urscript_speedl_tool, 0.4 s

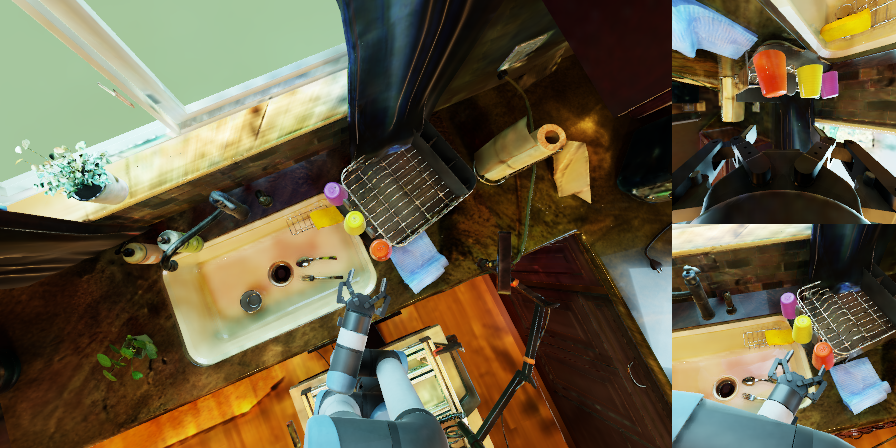R 92 825 -33, 28 16 95, -96 0 29, 85. Camera 1032, 0 99 14, 100 0 0

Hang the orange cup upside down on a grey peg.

speedl(in_tool([0.001, 0.000, 0.000, 0.00, 0.00, 0.00]), a=5)
rq_move(0)
